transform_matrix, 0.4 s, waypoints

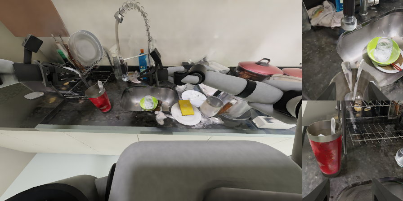R 441 108 239, 20 96 -19, 98 -20 0, 39. L 393 384 278, 72 -51 -46, -57 -82 1, 30. Base. Camera 64 58 461, 69 0 -72, -1 -100 0
right matrix: 0.042 0.979 0.199 0.441 0.190 -0.203 0.961 0.108 0.981 -0.002 -0.195 0.239; gripper: 0.039
left matrix: 0.383 -0.575 0.723 0.393 -0.256 -0.818 -0.515 0.384 0.887 0.012 -0.461 0.278; gripper: 0.030
base: 0.000 0.000 0.000

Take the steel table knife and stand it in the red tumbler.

done
